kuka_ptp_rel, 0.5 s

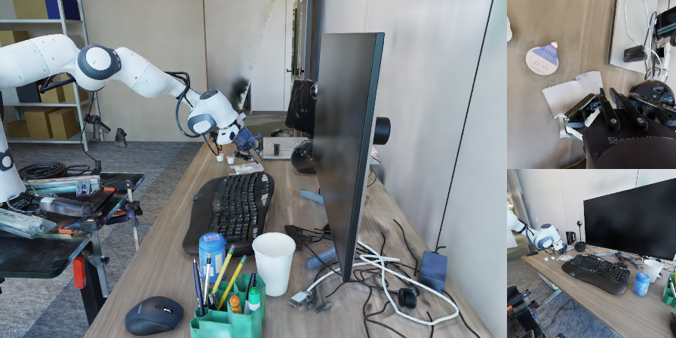R joints 48 74 -24 -62 55 165 72, 756 447 35, 50 30 -81, 80 18 57, 20. Camera 856 -878 513, -8 93 -36, 100 9 0

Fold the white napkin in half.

PTP_REL {A1 -1.25, A2 5.20, A3 -3.12, A4 8.16, A5 -2.72, A6 -4.28, A7 5.62}
GRIP(20.6)
